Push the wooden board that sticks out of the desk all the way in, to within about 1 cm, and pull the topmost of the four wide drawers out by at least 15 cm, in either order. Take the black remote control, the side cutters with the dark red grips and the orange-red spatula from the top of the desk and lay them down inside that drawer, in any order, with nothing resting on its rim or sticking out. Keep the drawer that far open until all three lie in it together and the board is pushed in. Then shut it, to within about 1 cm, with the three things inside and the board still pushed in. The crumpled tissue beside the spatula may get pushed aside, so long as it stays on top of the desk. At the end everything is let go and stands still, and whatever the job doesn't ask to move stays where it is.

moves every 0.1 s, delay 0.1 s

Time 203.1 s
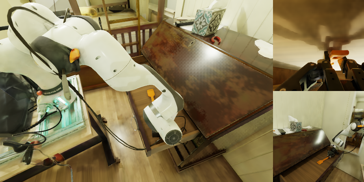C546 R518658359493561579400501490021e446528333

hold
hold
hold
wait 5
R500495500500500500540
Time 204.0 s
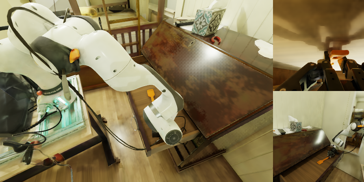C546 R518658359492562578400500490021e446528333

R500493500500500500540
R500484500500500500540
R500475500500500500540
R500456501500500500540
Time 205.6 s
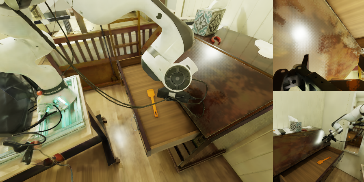C546 R544597377525560576405502531088e431489345

R547443533504521499500
R553446532505520498500
R559448532506519497500
R564451532507518496500
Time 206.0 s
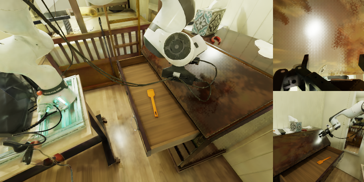C546 R559579387541557571413502549088e429485351

R568453531507517496500
R571459530508516496500
R573464529508515496500
R566473525508513496500
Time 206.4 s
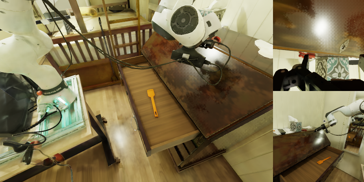C546 R576564396554551567421502562088e432487356

R558479522507511496500
R544488515505508497500
R532493510503506498500
R521498505502504498500
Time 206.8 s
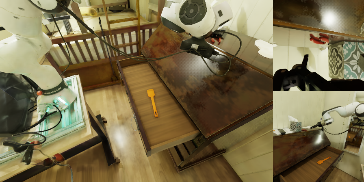C546 R590556402562545564428500569088e438495360

R513500503
R508501502
R505502503
R504502504
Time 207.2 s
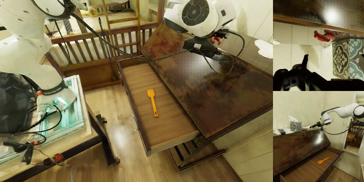C546 R594555402563544564429500570088e440498361

R503502504
R503502504
R502501503
R502500501
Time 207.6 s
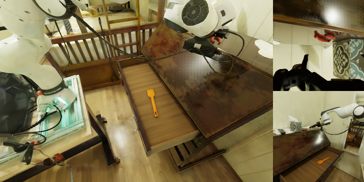C546 R594556403564544563429501571088e440498361

hold
hold
hold
hold
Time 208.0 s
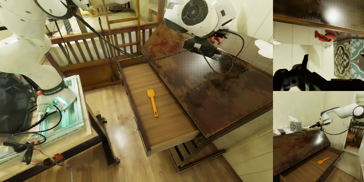C546 R595556403564544563430501571088e441499362

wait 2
R506505508
R514510515
R522516523
R529520527
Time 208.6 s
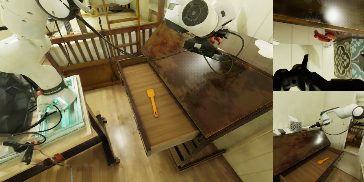C546 R596557405564543563430500571088e442501363

R533523529
R536522528
R534520523
R531518517
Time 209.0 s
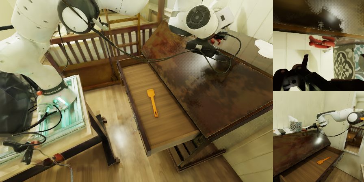C546 R603563414563544564429499571088e447513368

R524516510
R518514505
R512511502
R509509500
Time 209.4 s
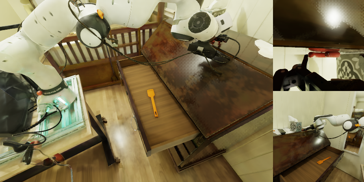C546 R609568419565544562430500572088e451527373

R506505498
R504503497
R502503497
R500503496
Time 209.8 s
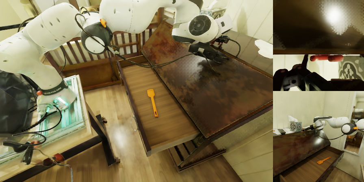C546 R610569420565543563431500572088e452533374

R500503496
R499503496
R499503496
R500503496
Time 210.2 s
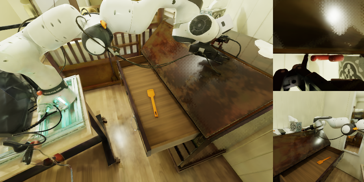C546 R611569419565543563430501572088e452535374

R500503497
R500503497
R500503497
R500503498
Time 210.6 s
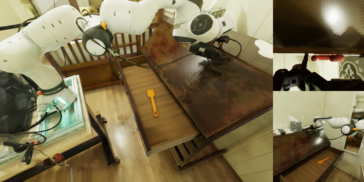C546 R611569419564544563430501571088e452535374

R500503498
R499503499
R499503499
R499503499
R499503499
R499503499
R499503499
R499503499
R499503499
R499503499499500500460
R499503499499500500460
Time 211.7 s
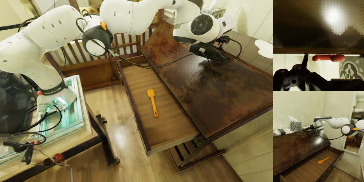C546 R611569419564543563430500571087e452536374

R499503499499500500460
R499505501499500501460
R498506501499500501460
R500500500500500500460
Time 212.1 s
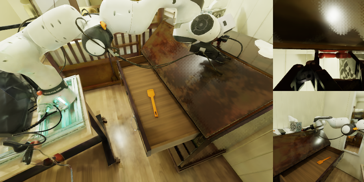C546 R611568418565543563430500571051e452535374

R500500500500500500460
R500500500500500500460
R500500500500500500460
hold
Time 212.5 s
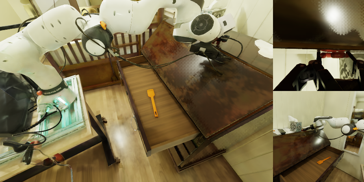C546 R611568418565543563430500571047e452535374

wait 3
R497497497
R494495495499500501490
R491487491
R487479489
R484468487
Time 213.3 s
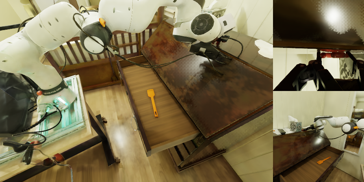C546 R610568417564543563430501571047e452531372

R481457487
R483454492
R486455498
R489464504
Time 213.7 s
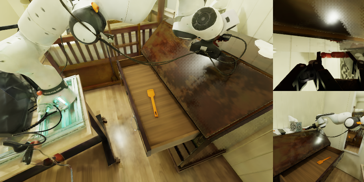C546 R607564411564546562430502571047e450520369

R493472507
R496476508503501499490
R499477507503501499490
R500475506503501498490
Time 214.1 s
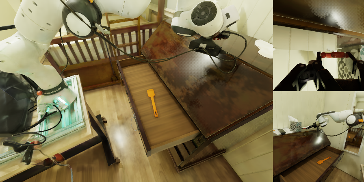C546 R604562411563547562429501571047e448514368

R501474506503501498490
R501476505503501498490
R501483504
R500493503
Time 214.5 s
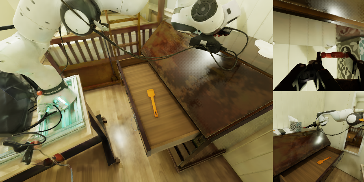C546 R605556412564545563429501571047e448513368

hold
R501504501
R501504500
R502501500
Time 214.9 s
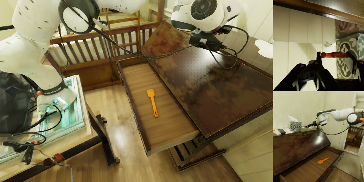C546 R604555412564544563430500571047e447512368

hold
hold
R502500500
R502500500
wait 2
R492498491
R482497483
R460497473499498500490
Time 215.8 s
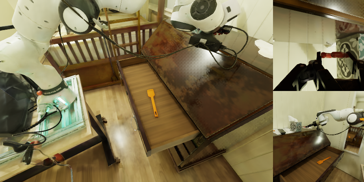C546 R604555412564544563430500572047e446510368

R439496467498496501490
R416499470496491504490
R398503478493488506490
R386510491492484507490
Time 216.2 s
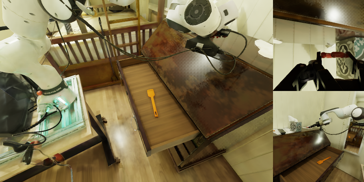C546 R595556402564544563429501571047e441499362

R380516500491483507490
R381526513492482507460
R385533522493482506460
R393539532495482505460
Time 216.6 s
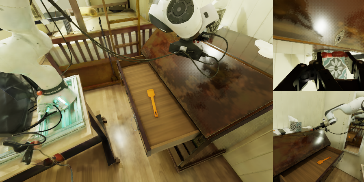C546 R569561401552553568420501560045e427482359

R401543539496482504490
R411545544497483502490
R418545547497484501490
R426546550498484500490
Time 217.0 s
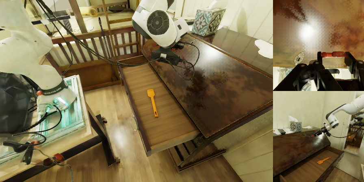C546 R544575412538558572412500547045e420476361

R431546552498485500490
R437547554498486499490
R442549555498486499490
R447552556499486499490
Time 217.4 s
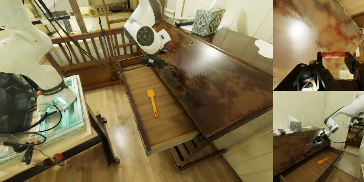C546 R525589428527559576406499534045e420476364

R450555557499486499490
R452556557499487499490
R453556558500487499490
R454556558500487498490
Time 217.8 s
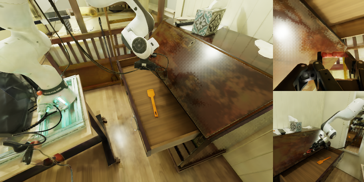C546 R510605445516560578402499521045e426481368

R455555559500487498490
R461557556500488498490
R465560554501489498490
R475564543501491498490
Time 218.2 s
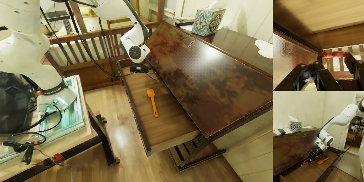C546 R495622461506561579400499509045e434490373

R484567533501494498490
R494564521502496498490
R502560513502498498490
R506549508502499498490
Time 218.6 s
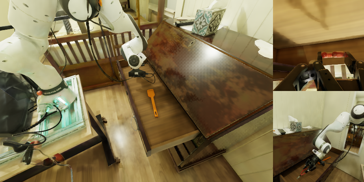C546 R487640470500561579400498502045e442503378

R507538506
R506528506
R505523507
R503517507
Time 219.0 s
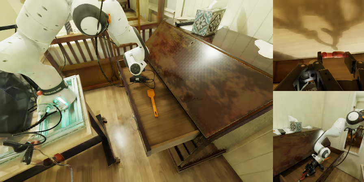C546 R488653470501560580400498502045e447514379

R502514507
R501509507
R501506506
R500504505
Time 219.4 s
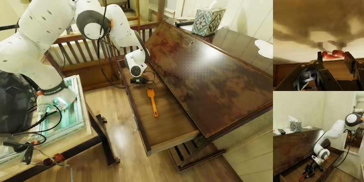C546 R489656471501560580400498502044e448518379

R500503504
R499502503
R499502503
R499502503
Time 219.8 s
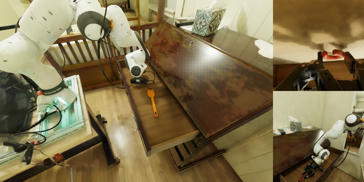C546 R489657471501560580400499502044e448519380

R499502502
R499501502
hold
hold
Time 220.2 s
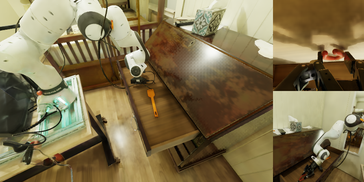C546 R489657472501560580400500501044e448519380

hold
hold
R499496500500500500540
R499493500500500500540
R499484500500500500540
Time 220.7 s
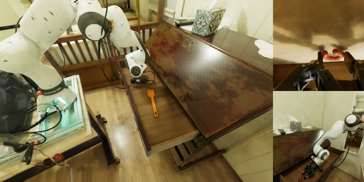C546 R489657472501560580400500501048e448519380

R500474499500500500536
R501452499500501500526
R500433499500501501517
R504414496498504503507
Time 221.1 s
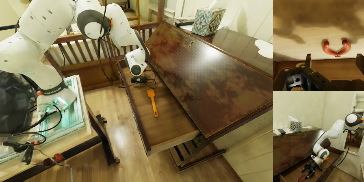C546 R491653473502560580400502501084e447516380

R508402492495507504500
R517400488492511506500
R523402485489514507500
R528408483487517509500
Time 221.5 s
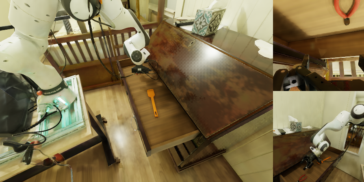C546 R498629475507561579400499510088e439500380

R531413484486518509500
R533417485486520509500
R535419485485521509500
R538421486486523509500
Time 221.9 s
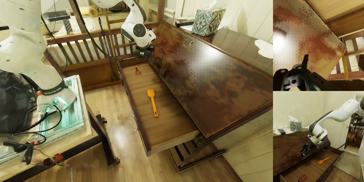C546 R511603473515570570404494527088e427485382

R541420488487524508500
R546421495490528506500
R548423501493531503500
R549431510497535499500
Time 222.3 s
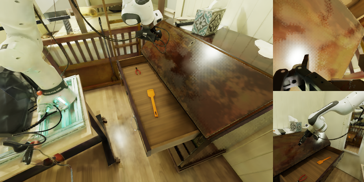C546 R525580472526579555413494549088e417479388

R549440517499537495500
R547453523502538490500
R546462528504538486500
R545474533506537483500
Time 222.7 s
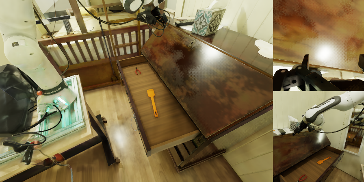C546 R538560477548578541435499576088e411479397

R544481535507536481500
R543487536507533479500
R542489535506531477500
R537493530505526479500
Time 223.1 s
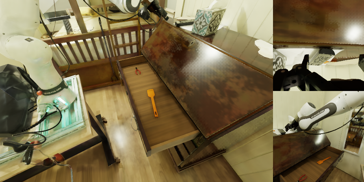C546 R547553487571566525466501594088e405489415

R534497524504522481500
R528502512502516487500
R525505501501512492500
R522506491501508496500
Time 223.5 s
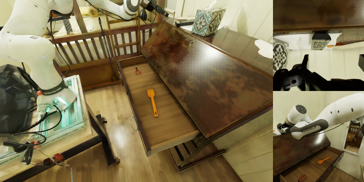C546 R552550498585552514483501599088e399505431

R519505486501506499500
R516505483501505501500
R514506483502505502500
R513507483502505502500
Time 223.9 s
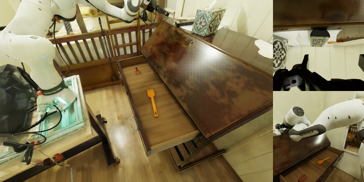C546 R553549499587548512485502599088e400510433

R513509483502505502500
R511508485501504502500
R508506491
R503504497
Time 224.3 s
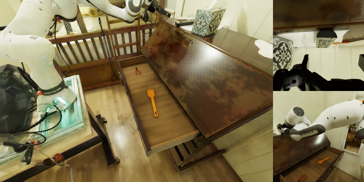C546 R556550495587549509489501599087e401510433

R499502502
R497501504
R497501503
hold
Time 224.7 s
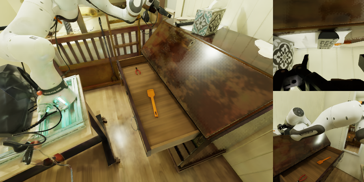C546 R557551495586550509489501599087e402511433

hold
hold
R500499498
R500499498
R500499498
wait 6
R509507500
R518514501
R529522503
R539528506
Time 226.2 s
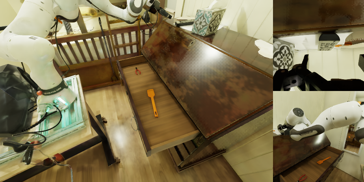C546 R558553494586551509490500600087e405512432

R543531508
R544533511
R536530513
R528525515
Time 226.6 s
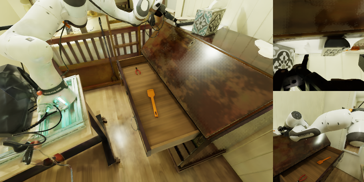C546 R569559493585551507491501600087e415520429

R521522516
R517520517
R513518516
R511518514
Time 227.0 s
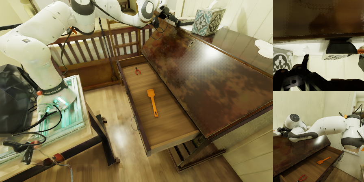C546 R576562494586551507491502600087e424529425

R507517513
R504516512
R500516512
R498515511
